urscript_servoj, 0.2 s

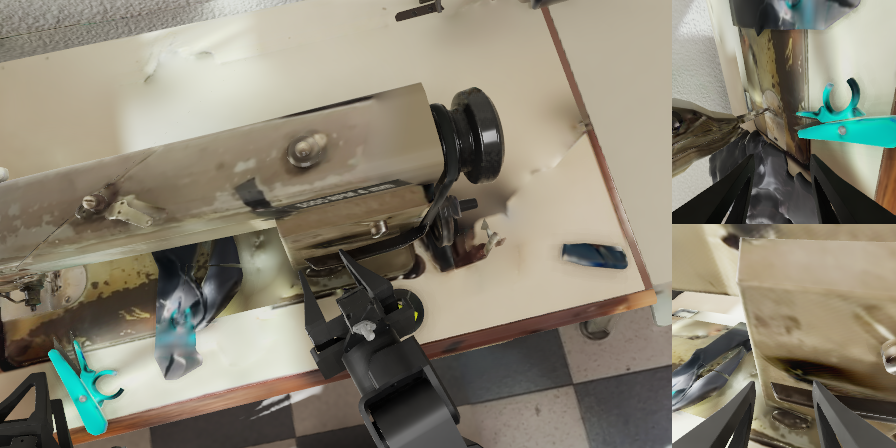R joints -13 5 41 -99 -6 -24 33, 474 4 97, 91 29 -28, 30 -95 0, 43. L joints 4 -53 -24 114 -23 -31 -35, 406 306 71, 81 -4 -58, -58 7 -81, 44. Camera 371 13 677, 25 -5 -97, -19 -98 0
servoj([-0.2300, 0.0851, 0.7080, -1.7197, -0.1011, -0.4146, 0.5774]) # right
rq_move(144) # right
servoj([0.0661, -0.9315, -0.4216, 1.9884, -0.4007, -0.5428, -0.6116]) # left
rq_move(144) # left

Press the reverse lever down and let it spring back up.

servoj([-0.2228, 0.1004, 0.7083, -1.8051, -0.0703, -0.4374, 0.6423]) # right
rq_move(140) # right
servoj([0.0366, -0.9666, -0.3971, 2.0442, -0.3616, -0.5500, -0.6405]) # left
rq_move(141) # left
